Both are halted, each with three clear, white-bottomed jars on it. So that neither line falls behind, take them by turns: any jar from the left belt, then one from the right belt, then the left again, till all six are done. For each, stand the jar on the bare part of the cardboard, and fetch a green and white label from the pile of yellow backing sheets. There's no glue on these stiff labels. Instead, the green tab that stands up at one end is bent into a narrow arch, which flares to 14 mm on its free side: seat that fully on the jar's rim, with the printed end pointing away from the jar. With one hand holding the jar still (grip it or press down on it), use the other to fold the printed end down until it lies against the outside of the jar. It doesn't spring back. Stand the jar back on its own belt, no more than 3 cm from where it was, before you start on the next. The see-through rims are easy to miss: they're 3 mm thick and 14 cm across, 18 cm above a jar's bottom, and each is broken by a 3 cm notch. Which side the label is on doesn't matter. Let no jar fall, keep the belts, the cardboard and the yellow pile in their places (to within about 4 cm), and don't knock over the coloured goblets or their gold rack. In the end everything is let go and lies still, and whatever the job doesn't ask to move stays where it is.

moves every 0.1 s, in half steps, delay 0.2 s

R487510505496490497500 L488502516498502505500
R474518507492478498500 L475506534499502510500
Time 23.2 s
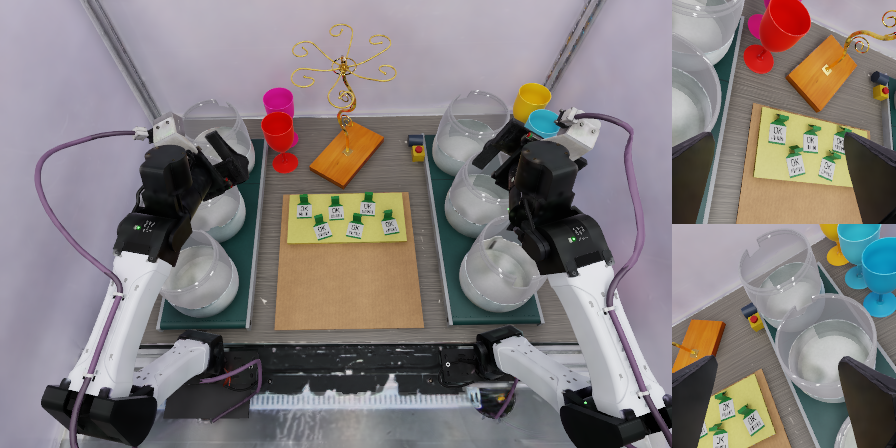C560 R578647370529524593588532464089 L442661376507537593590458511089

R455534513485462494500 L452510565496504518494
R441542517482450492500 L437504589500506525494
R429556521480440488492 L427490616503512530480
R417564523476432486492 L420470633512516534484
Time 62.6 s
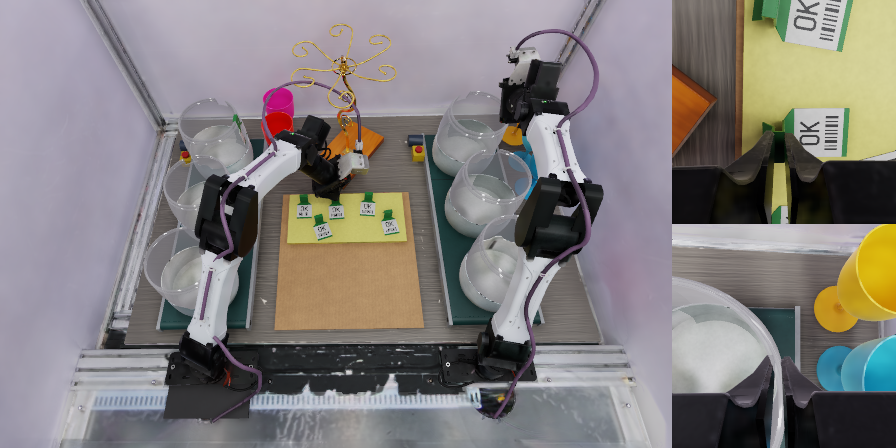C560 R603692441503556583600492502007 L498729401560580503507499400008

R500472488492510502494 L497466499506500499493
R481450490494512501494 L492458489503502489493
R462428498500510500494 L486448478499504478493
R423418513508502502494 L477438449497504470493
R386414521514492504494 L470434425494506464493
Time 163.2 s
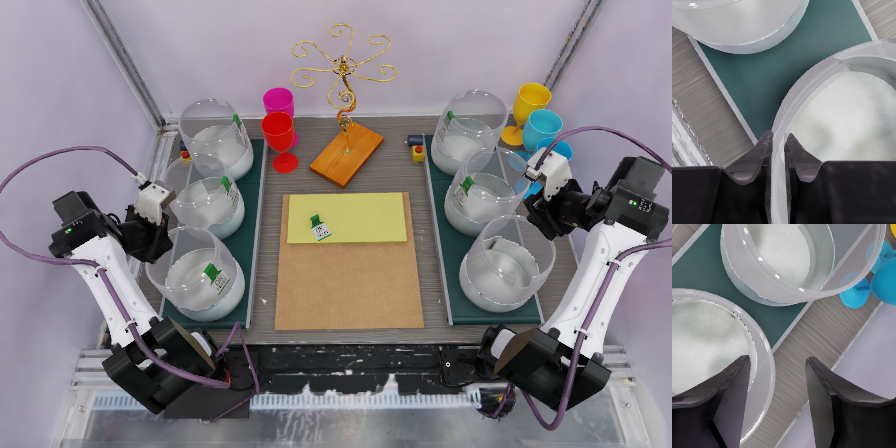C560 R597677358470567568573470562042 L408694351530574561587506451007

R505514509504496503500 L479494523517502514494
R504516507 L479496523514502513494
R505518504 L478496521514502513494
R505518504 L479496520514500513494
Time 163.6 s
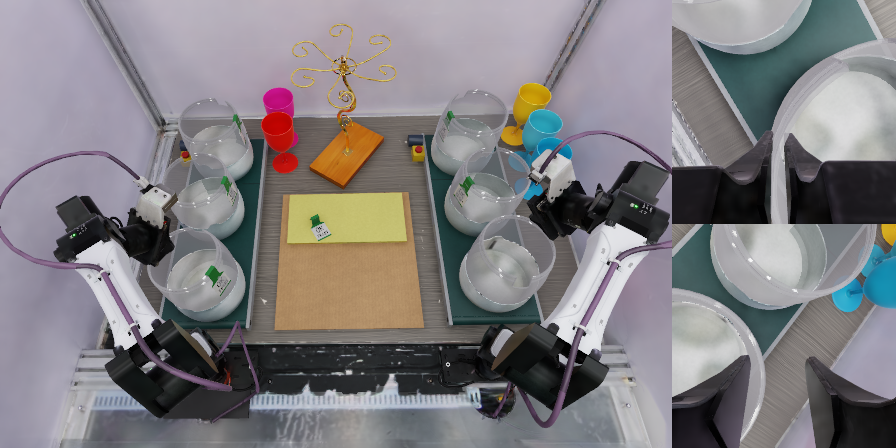C560 R598677359469564570572468561042 L407696352529573562587507451007

R505518502 L479496520513500511494
R504514503 L480496518511500512494
R503508501 L483496514508500510494
L485496510505500509494
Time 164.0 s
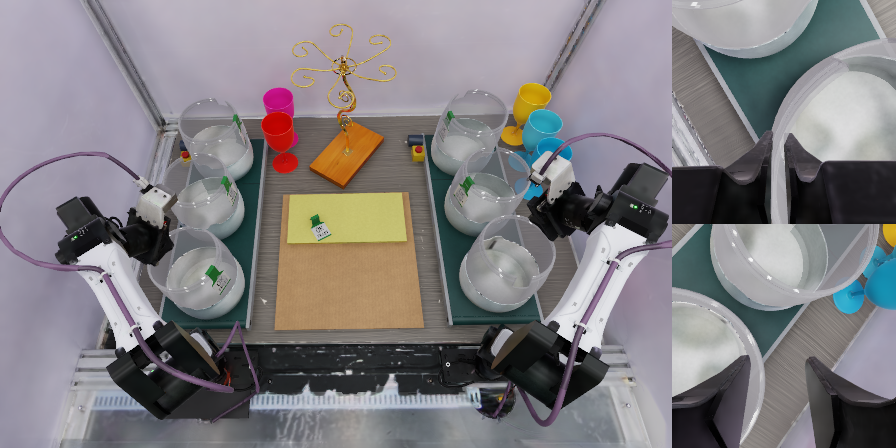C560 R598679359468564570572468561042 L407696353528571564587510451007

L491498505
L494498501
hold
L500502496
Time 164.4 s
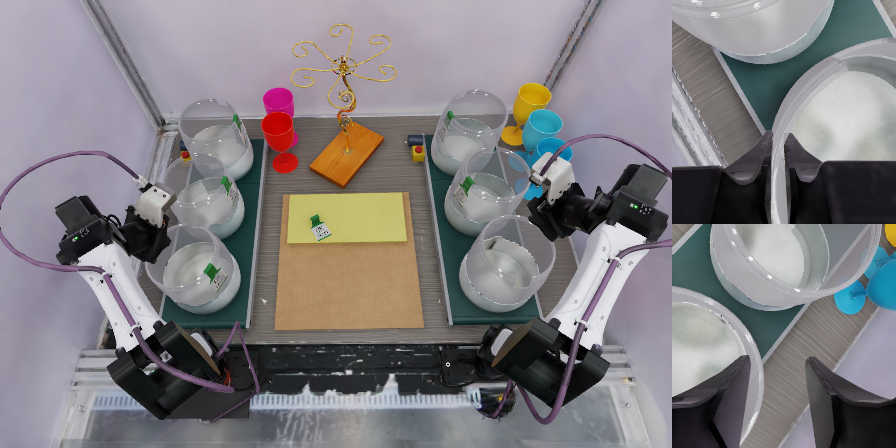C560 R599680360468564570572469562042 L405695355526570567586515451007

L500500496
hold
hold
hold
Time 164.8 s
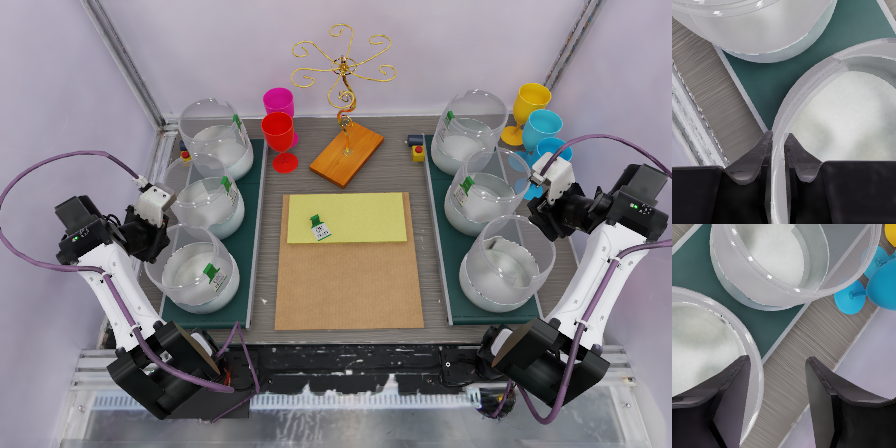C560 R599680360468564570572469562042 L405695355525570567586516451007

hold
L504498498
hold
hold
hold
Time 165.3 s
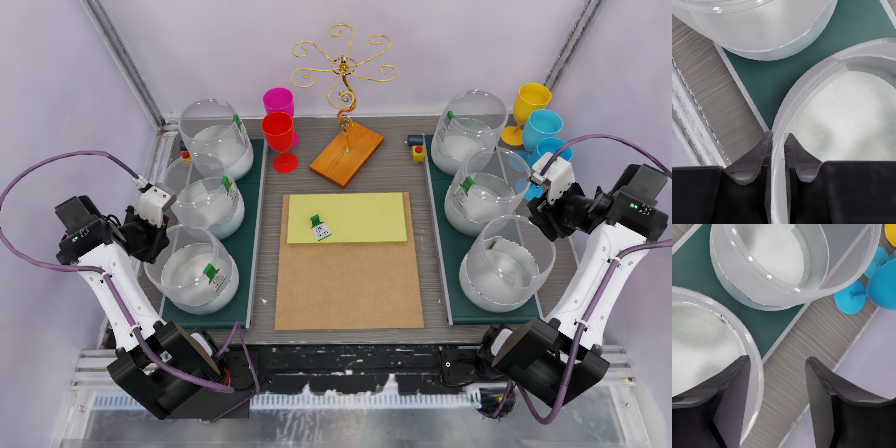C560 R599680360468564570572469562042 L405695354525571566586515451007

hold
L500504500
L500510500
L500510500499500498534
L502510499499500498534
L500510500499500498530
L502510499
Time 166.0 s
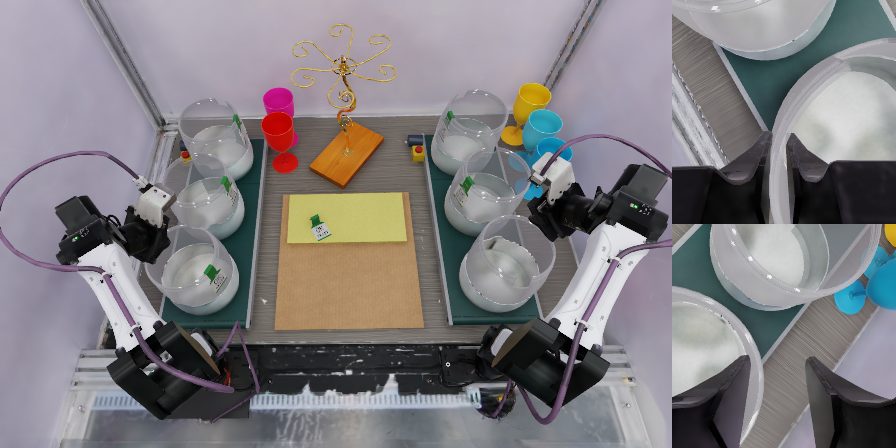C560 R599680360468564570572469562042 L405695354525571566586515451024

L502510499
L502510499
L502510499
L500486500507502505500
L501462502516502512500
L499418503529502523500
L497380504541502532500
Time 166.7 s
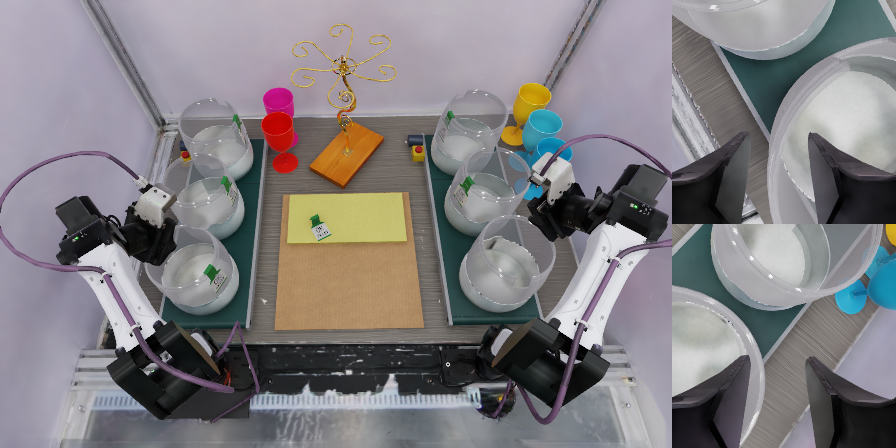C560 R599680359468564570572469562042 L405695354525571566586515452040

L509368513540504531500
L520368521532506526500
L544400531518510513500
L559428536507512505500
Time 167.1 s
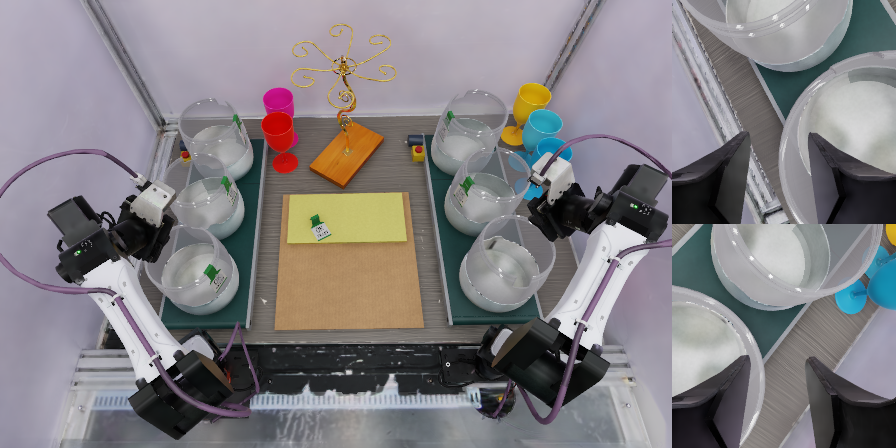C560 R599680359468564570572469562042 L406682354517562577583533455040

L574464539496508500500
L579488543490504499500
L587512550487502498494
L586526558489500497494
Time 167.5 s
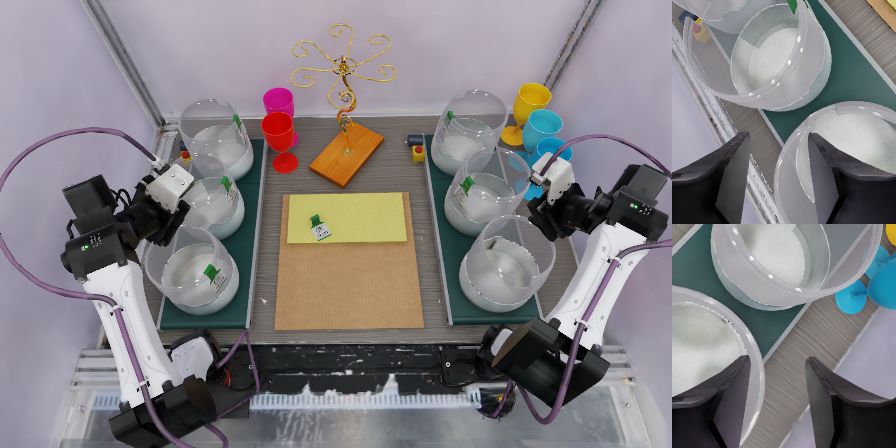C560 R599680359468564570572469562042 L419673358527559576576536445040

L588542564489498497492
L589564567486500496500
L593586570485500497494
L594590572489502497500
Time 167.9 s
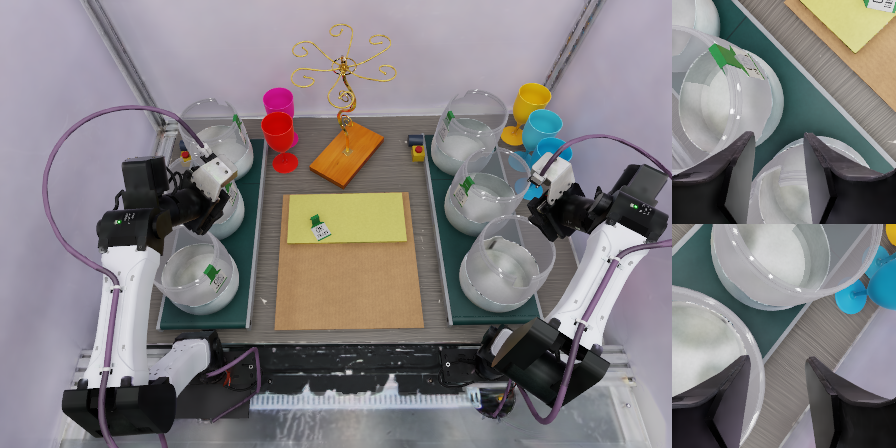C560 R599680359468564570572469562042 L438679364538566565570526433033

L596592575492504498495
L597590577494506497500
L598586579496508497500
L598586579498510496500
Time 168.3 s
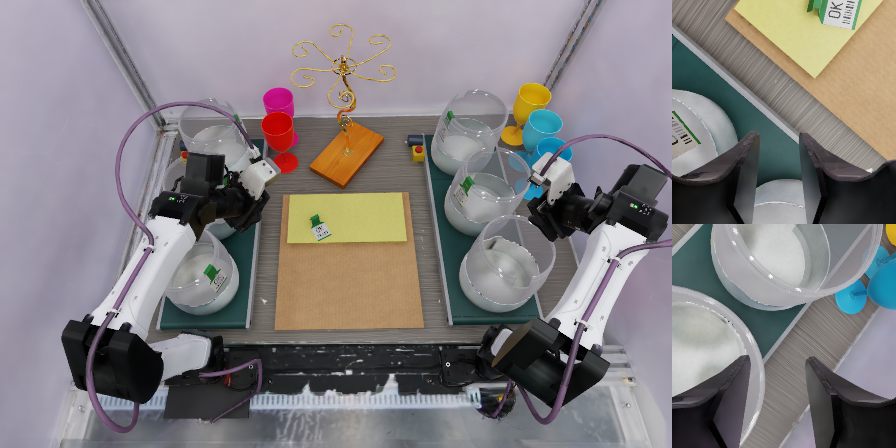C560 R599680359468564570572469562042 L455696370544574551564514425027

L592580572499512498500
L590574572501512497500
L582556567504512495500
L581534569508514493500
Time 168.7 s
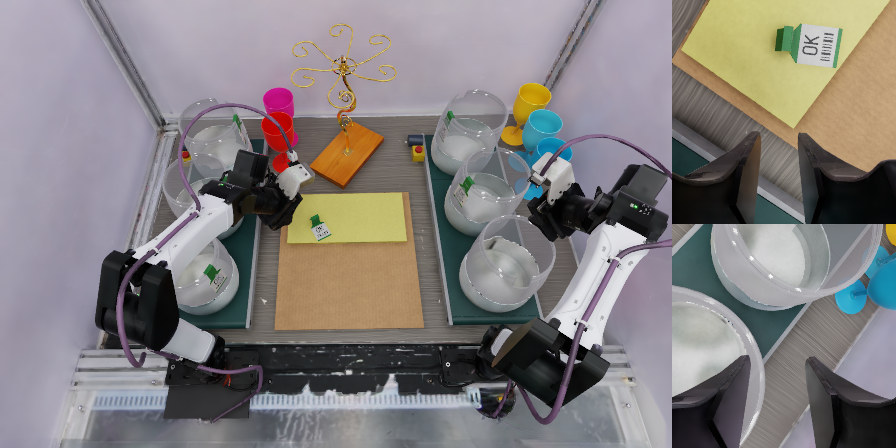C560 R599680359468564570572469562042 L469713377548579539558505419026

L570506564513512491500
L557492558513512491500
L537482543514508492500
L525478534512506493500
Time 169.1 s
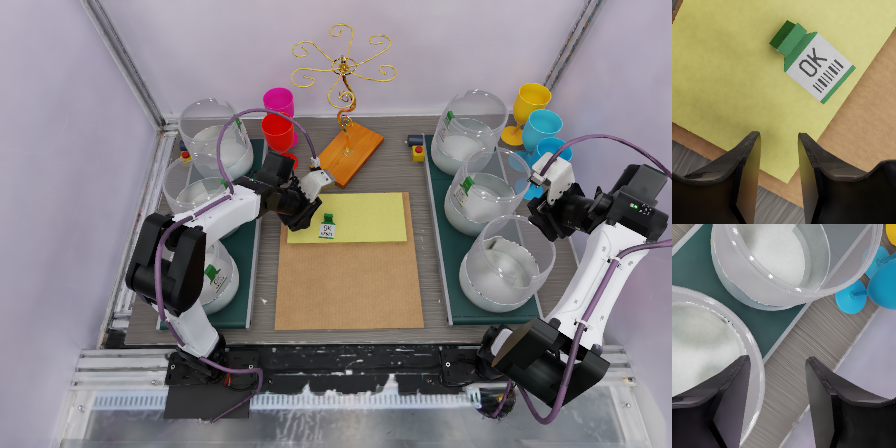C560 R599680359468564570572469562042 L478725382550581531553500415026

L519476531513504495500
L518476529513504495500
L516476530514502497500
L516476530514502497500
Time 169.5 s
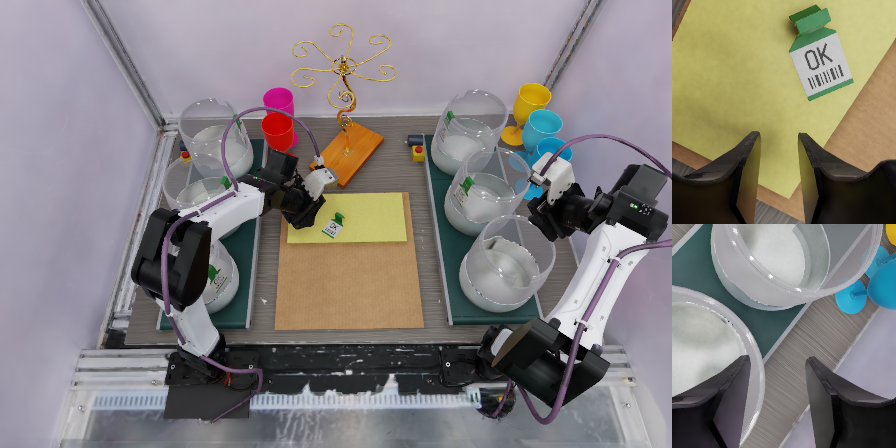C560 R599680359468564570572469562042 L480725383552580530552499414026

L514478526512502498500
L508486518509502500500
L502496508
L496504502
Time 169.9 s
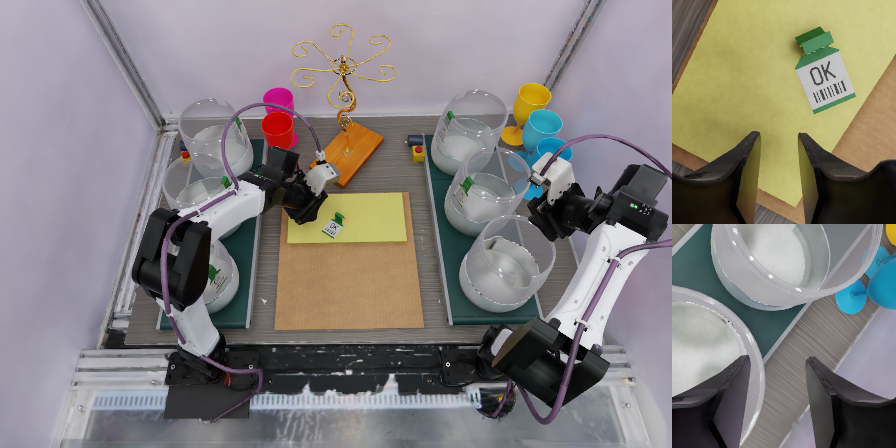C560 R599680359468564570572469562042 L482722386554577534551502414026

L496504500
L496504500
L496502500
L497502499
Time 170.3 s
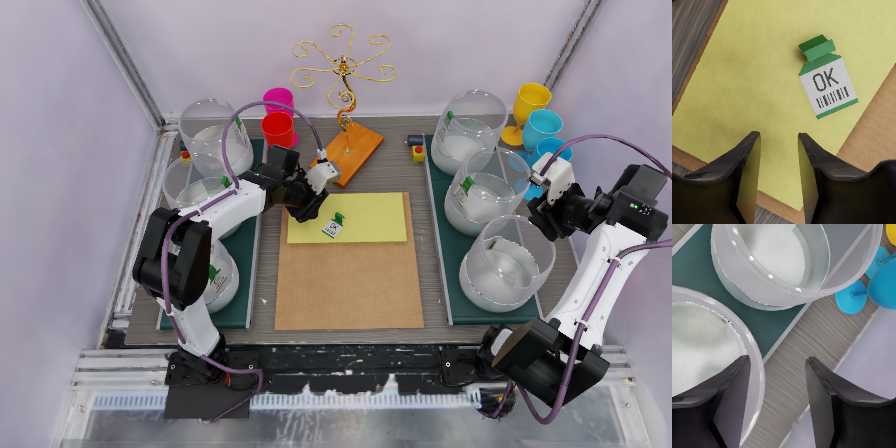C560 R599680359468564570572469562042 L483722387554577534550503414026

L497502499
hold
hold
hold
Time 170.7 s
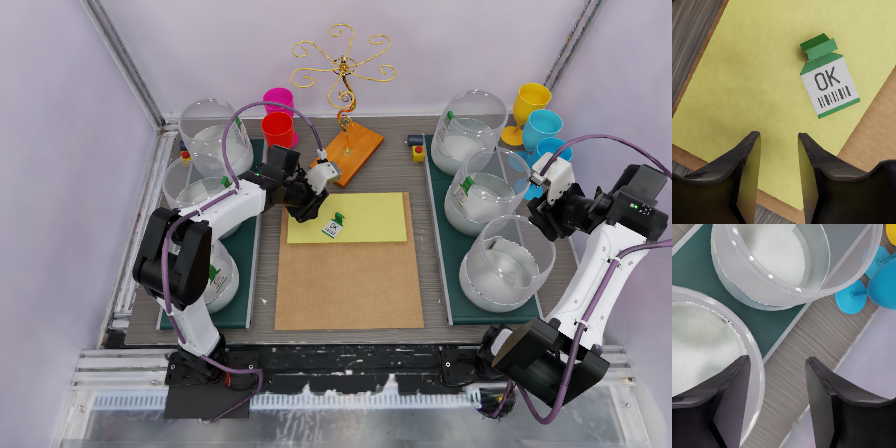C560 R599680359468564570572469562042 L482722387553577534550504414026

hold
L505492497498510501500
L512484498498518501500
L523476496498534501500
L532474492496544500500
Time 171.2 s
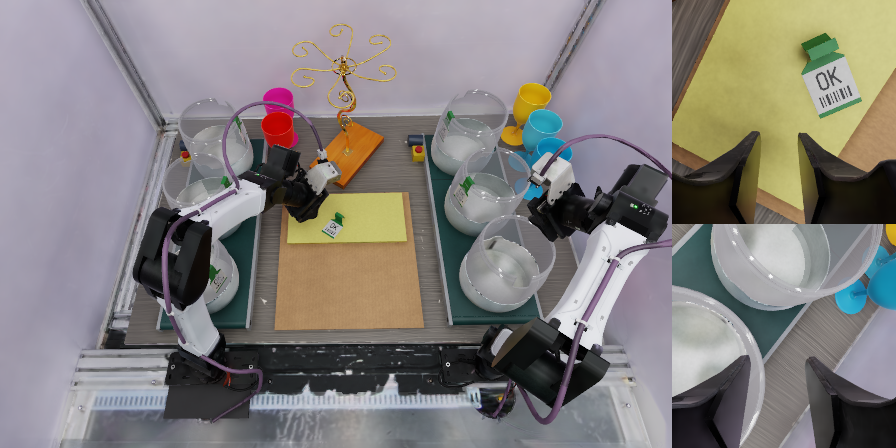C560 R599680359468564570572469562042 L482722388553577535550505413026

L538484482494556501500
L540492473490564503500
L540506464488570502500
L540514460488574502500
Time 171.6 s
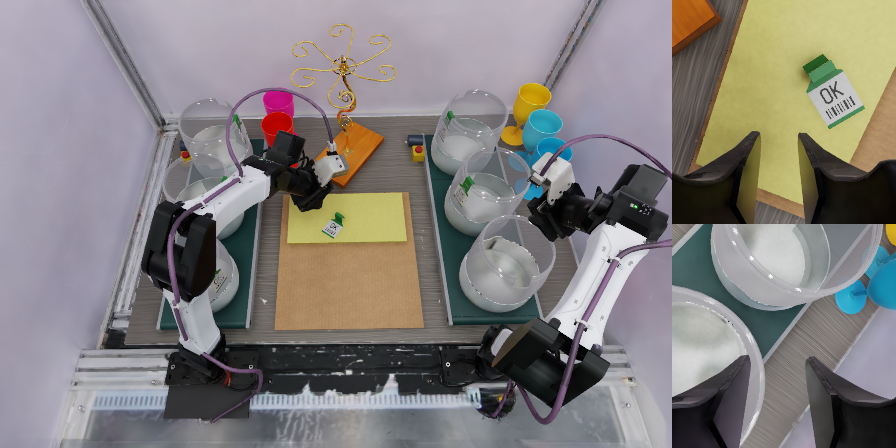C560 R599680359468564570572469562042 L487717391557577528534508406026

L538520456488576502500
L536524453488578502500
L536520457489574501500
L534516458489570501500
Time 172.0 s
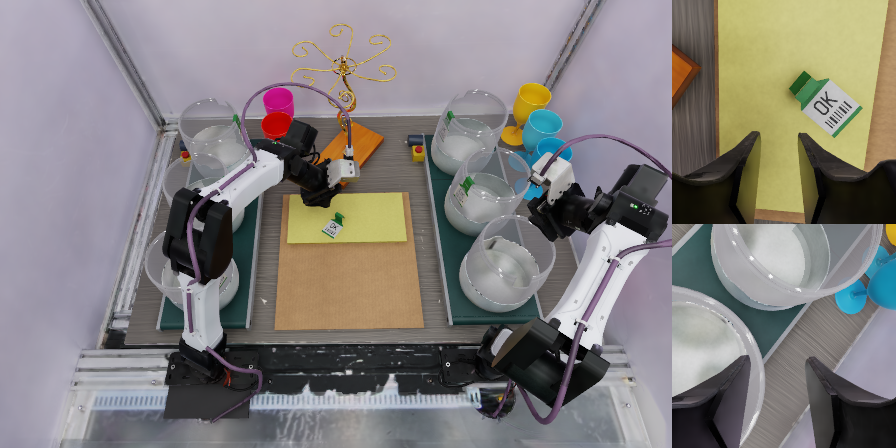C560 R599680359468564570572469562042 L493718392560579508502509400026

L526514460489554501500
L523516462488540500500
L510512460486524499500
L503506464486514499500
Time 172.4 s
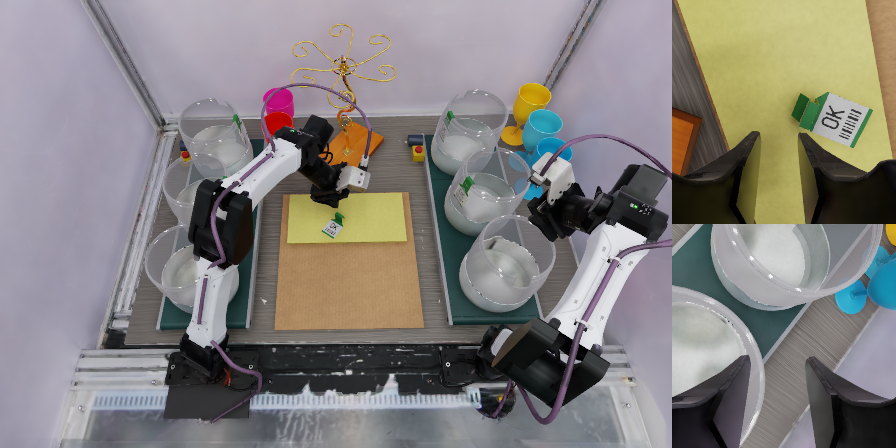C560 R599680359468564570572469562042 L499721392558581492472510404026

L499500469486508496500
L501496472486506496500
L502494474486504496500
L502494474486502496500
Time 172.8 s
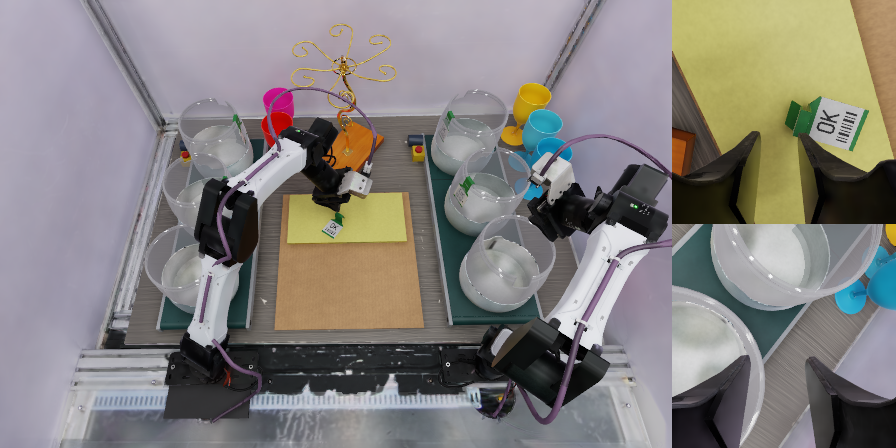C560 R599680359468564570572469562042 L500723390556582487465509407026

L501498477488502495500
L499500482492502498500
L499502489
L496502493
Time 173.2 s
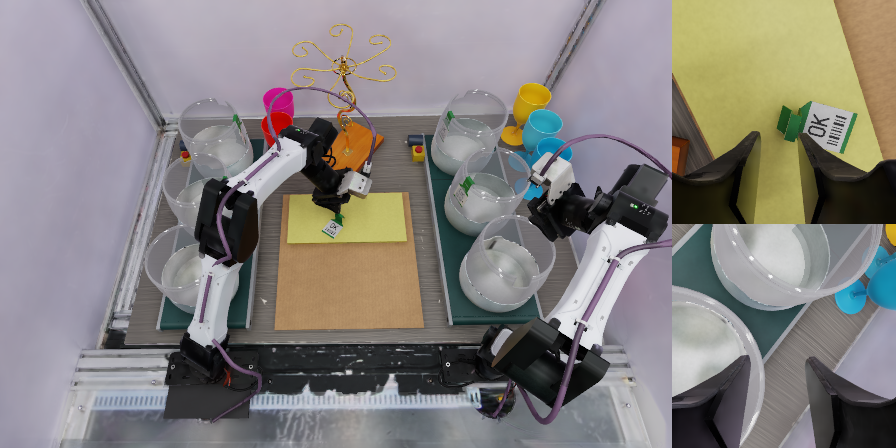C560 R599680359468564570572469562042 L500722388557580484464506407026

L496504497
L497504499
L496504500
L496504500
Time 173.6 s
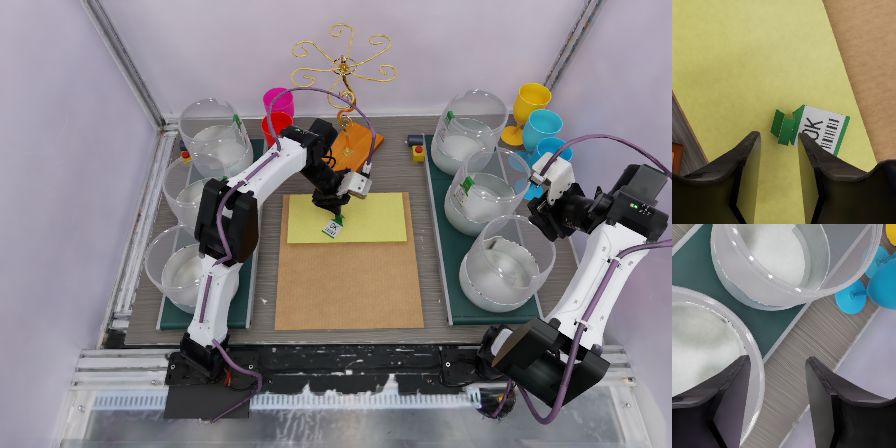C560 R599680359468564570572469562042 L501722387558580482464505407026

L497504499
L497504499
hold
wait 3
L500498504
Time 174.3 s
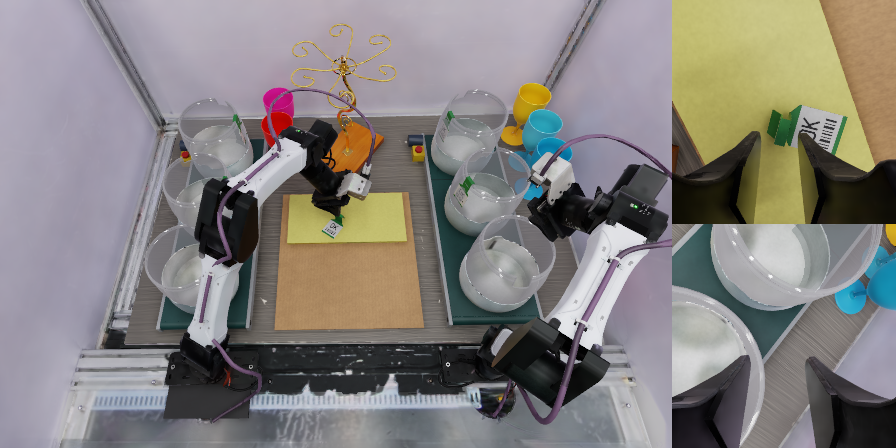C560 R599680359468564570572469562042 L500723387557580481464504407026

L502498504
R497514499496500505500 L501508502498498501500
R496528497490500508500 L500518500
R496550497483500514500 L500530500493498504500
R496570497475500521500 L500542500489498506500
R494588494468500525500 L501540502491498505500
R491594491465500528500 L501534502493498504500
